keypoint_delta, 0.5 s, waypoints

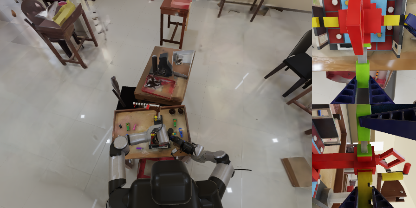R 61 1191 383, -89 0 46, 1 -100 1, 20. L 11 1183 310, -4 100 9, 100 4 3, 17. Camera 1338, -2 87 50, 100 2 0

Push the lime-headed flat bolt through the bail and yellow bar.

R500501500501479501500518500 L499500513484500503517501504
